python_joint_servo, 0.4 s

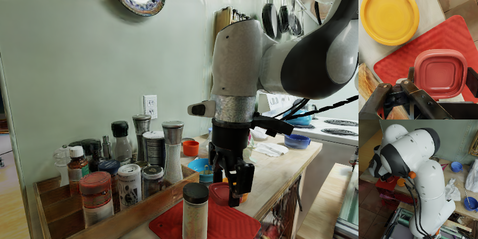R joints 60 12 0 -135 -2 149 -2, 256 450 67, 1 1 -100, -89 46 0, 69. Camera 63 758 303, 74 -65 -19, -66 -75 1
arm.servo_j([1.046, 0.218, 0.006, -2.349, -0.027, 2.592, -0.037])
arm.gripper.move(0.069)

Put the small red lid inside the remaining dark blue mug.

arm.servo_j([1.042, 0.209, 0.009, -2.355, -0.015, 2.578, -0.047])
arm.gripper.move(0.028)
